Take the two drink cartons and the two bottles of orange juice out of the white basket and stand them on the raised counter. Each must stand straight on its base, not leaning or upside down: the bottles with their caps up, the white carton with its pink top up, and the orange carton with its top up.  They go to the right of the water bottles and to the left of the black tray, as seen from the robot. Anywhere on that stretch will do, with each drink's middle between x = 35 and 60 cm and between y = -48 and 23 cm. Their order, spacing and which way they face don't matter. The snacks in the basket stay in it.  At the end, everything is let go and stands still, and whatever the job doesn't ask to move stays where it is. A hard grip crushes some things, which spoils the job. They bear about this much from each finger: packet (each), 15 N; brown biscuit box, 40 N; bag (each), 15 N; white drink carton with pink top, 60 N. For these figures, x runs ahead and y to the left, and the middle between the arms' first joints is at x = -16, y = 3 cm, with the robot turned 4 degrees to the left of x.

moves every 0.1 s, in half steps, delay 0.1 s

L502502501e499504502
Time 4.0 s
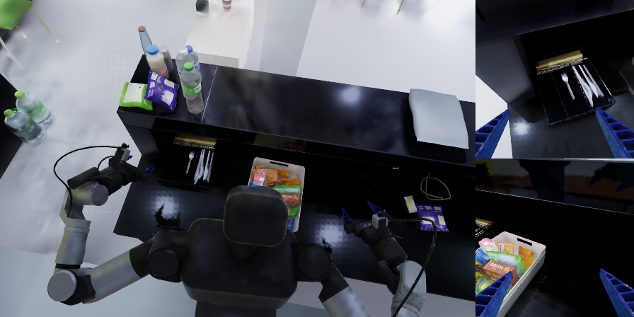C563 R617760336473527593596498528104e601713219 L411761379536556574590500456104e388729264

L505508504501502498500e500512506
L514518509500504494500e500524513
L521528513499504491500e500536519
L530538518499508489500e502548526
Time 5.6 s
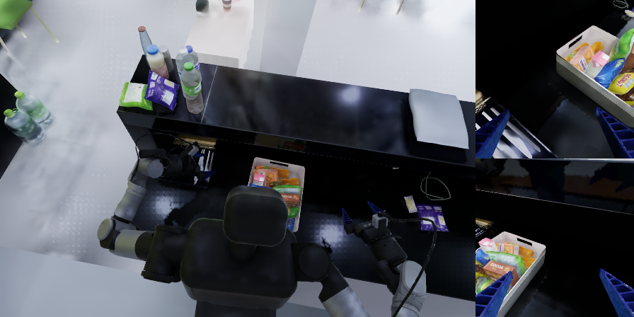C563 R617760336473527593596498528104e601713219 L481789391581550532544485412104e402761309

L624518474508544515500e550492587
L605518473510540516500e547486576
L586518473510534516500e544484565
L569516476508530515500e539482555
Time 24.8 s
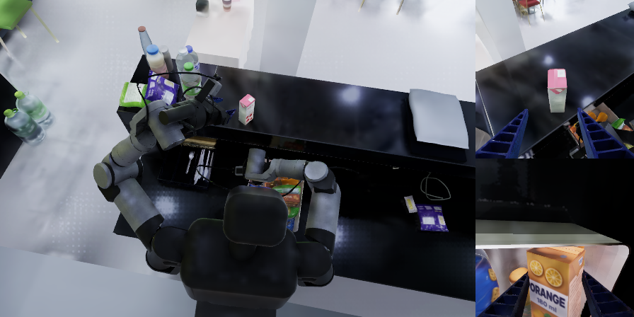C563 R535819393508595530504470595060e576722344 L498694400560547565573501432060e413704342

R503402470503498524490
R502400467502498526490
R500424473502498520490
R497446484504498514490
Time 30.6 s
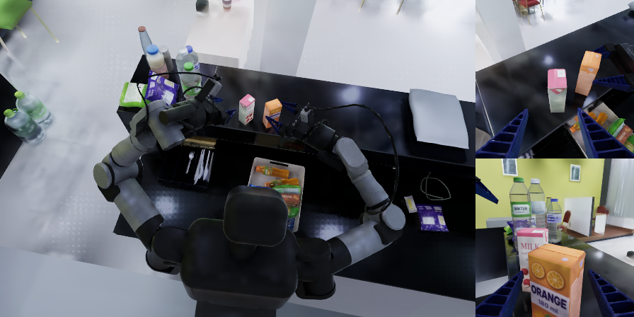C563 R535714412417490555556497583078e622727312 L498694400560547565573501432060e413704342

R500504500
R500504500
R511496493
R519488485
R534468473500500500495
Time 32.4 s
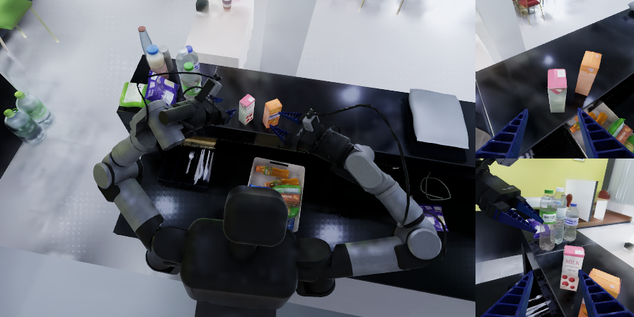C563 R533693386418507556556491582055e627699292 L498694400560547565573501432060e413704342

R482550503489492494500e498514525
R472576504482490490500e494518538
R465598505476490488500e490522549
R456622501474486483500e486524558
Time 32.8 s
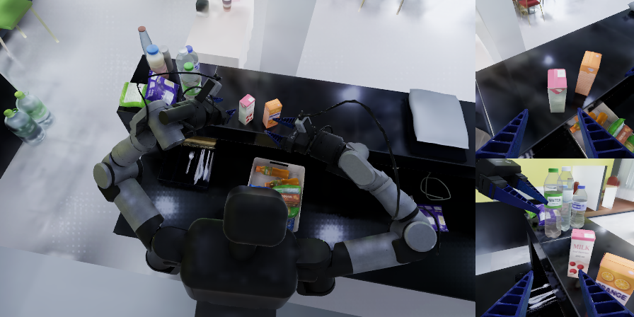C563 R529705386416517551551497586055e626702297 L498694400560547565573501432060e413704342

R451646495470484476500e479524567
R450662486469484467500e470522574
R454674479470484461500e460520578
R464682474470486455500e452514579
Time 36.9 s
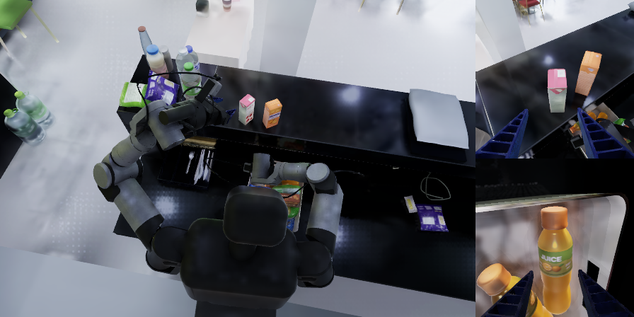C563 R546825399517590539519458589055e577726344 L498694400560547565573501432060e413704342

R502518507
R504518508
R503524511
R504518508e499526496
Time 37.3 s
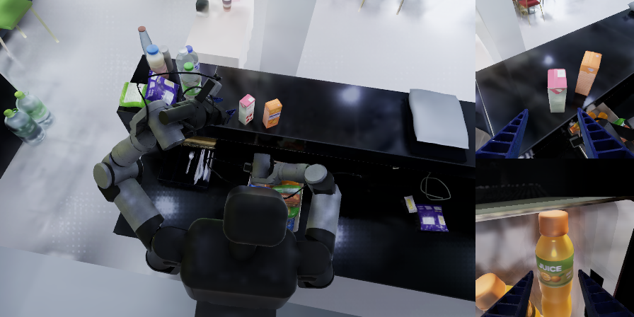C563 R547829401517590539519458589055e576729344 L498694400560547565573501432060e413704342

R504512506e501522496
R504510508
R503508505501500498476
R499502502501500498476
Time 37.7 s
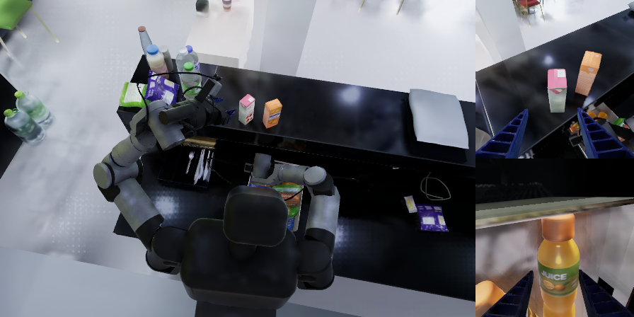C563 R547832402518590539519458589050e576732343 L498694400560547565573501432060e413704342

R500502500500500500486
R500502500500500500487
R500502500500500500487
R500502500500500500487
R500492500
R500482500
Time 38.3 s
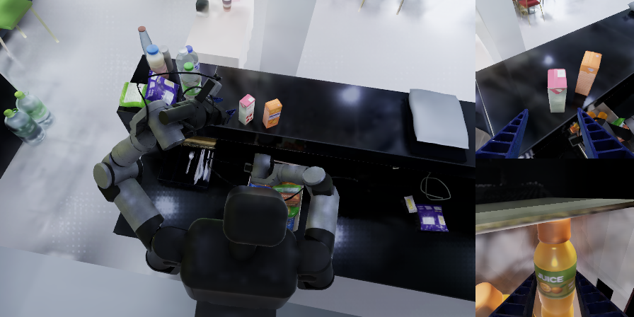C563 R547832402518590539519458589044e576732344 L498694400560547565573501432060e413704342

R500458500
R497438501501500503490
R494420494505500510490
R492412480505500516490
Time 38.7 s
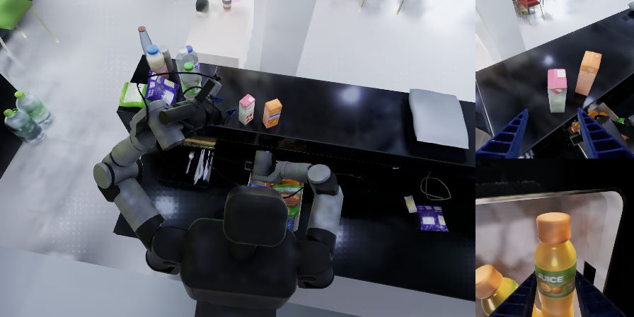C563 R548823401517591539520458589044e580727343 L498694400560547565573501432060e413704342

R487410469506498521490
R484408465507498525490
R486430472504498520490
R488450484505498512490
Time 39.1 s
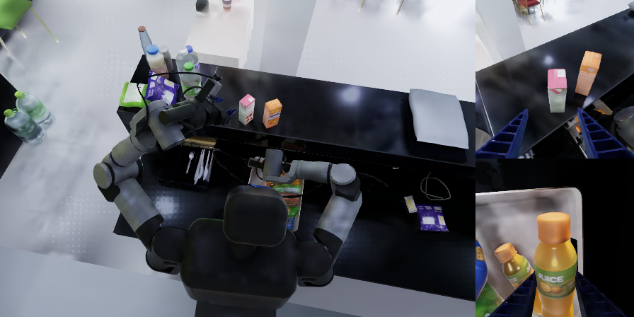C563 R547807395504591542526459587044e592717339 L498694400560547565573501432060e413704342

R492476491503498505490
R496488499
R497494501
R499494504
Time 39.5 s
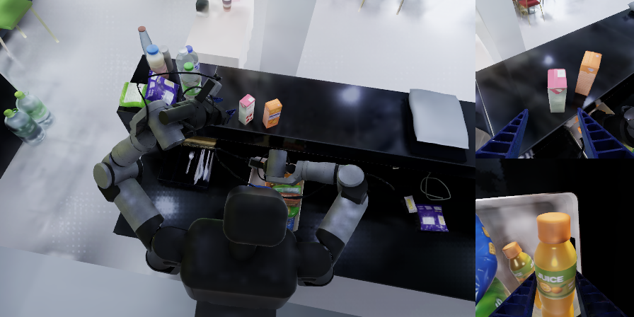C563 R546803393500591542527459587044e596714337 L498694400560547565573501432060e413704342

R499494504
R499494504
R499496504
hold
hold
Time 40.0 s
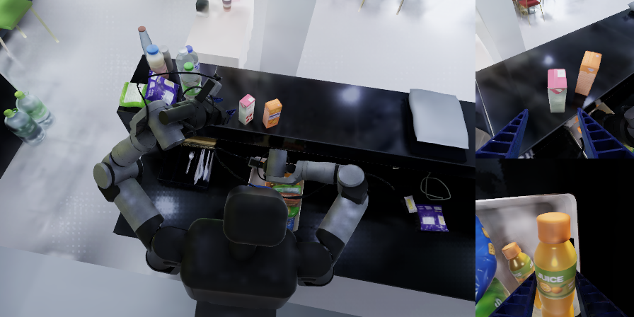C563 R545802393500590543527459587044e597713337 L498694400560547565573501432060e413704342

hold
R501488492500500506490
R499476483503498511490
R498452461503496524490
R495436444502496532490
R497424438503496537490
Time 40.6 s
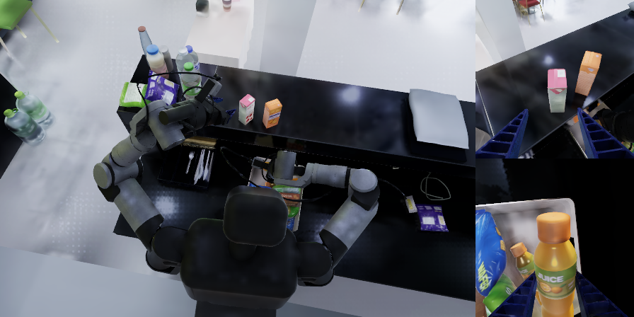C563 R546795388488589544531461587044e605709330 L498694400560547565573501432060e413704342

R492422432502494539490
R496418434505494537490
R494418433504496539490
R496416440504496539490
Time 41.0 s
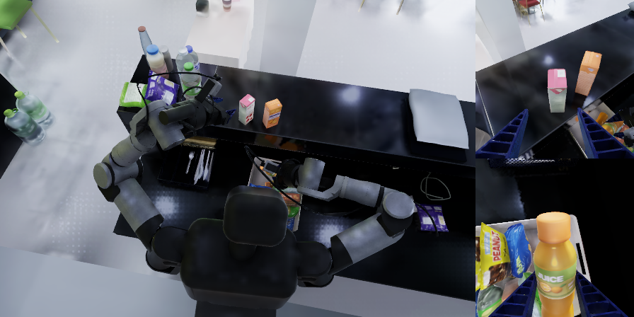C563 R545778375463581546538468587044e620702309 L498694400560547565573501432060e413704342

R499414449505496537490
R505408478505496537490
R511404506504496539490
R519396531506500540490
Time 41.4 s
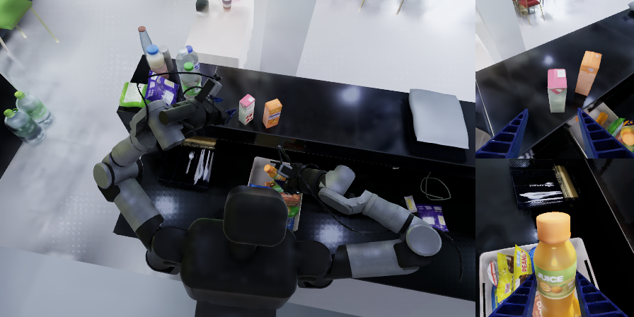C563 R544759367440567545541477588044e627696287 L498694400560547565573501432060e413704342

R521392540504500539490
R522392543504500539490
R522394543504500539490
R523396541504500539490
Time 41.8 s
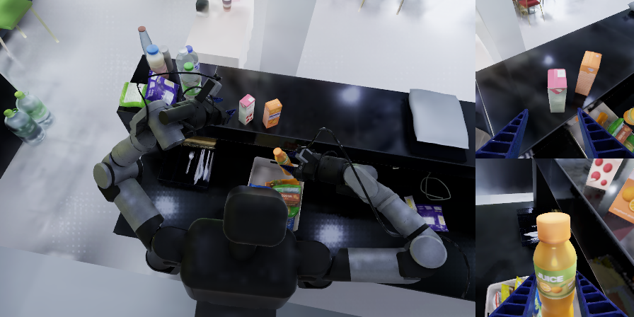C563 R547737373423545545544486589044e627695281 L498694400560547565573501432060e413704342

R521396540504498539490
R521404545504498535490
R523410552503498530490
R524424562503498524490
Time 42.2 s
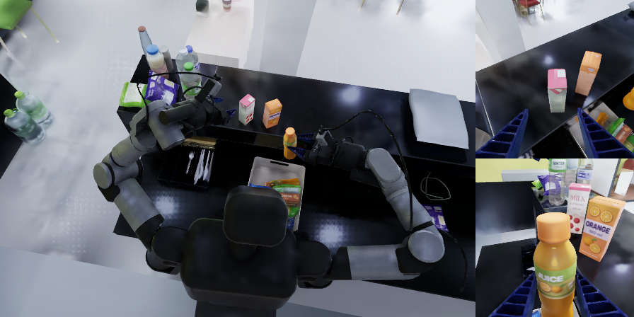C563 R551717381413522544544496590044e627696286 L498694400560547565573501432060e413704342

R526434571503500518490
R520460557501502511490
R513476538499502508490
R508486528
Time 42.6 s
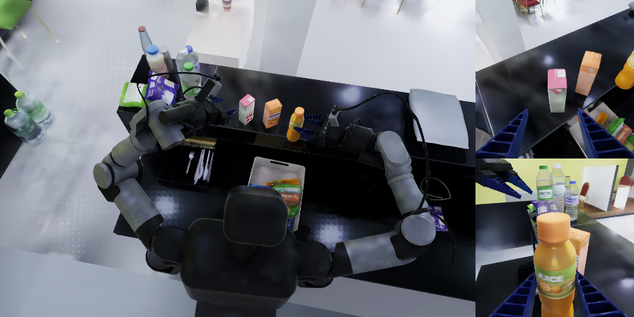C563 R555706393411513544544499590044e625698296 L498694400560547565573501432060e413704342

R508486528501500504490
R508484528503500505490
R507490519
R505500518
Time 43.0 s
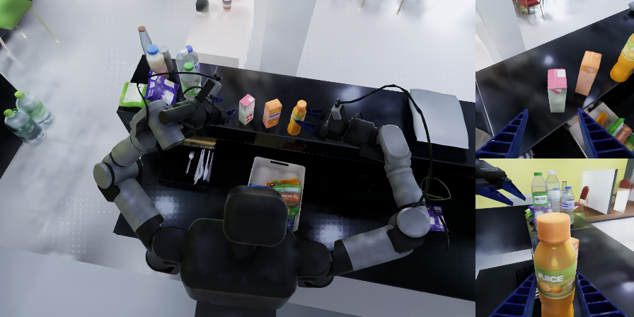C563 R556704398410510543544500590044e624699301 L498694400560547565573501432060e413704342

R505508523
R506514527
R508512521
R505516518
